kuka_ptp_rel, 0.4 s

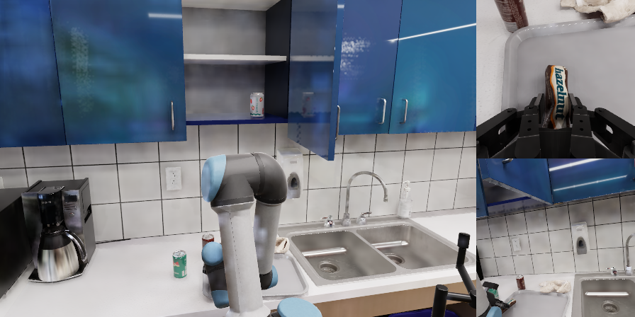R joints -170 -69 146 -209 -108 20, 450 133 50, 66 -21 -72, -29 -96 1, 30. Camera -686 313 784, 95 -20 -22, -21 -98 0

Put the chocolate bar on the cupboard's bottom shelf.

PTP_REL {A1 -0.07, A2 0.12, A3 0.04, A4 -0.21, A5 0.05, A6 -0.06}
GRIP(0.3)
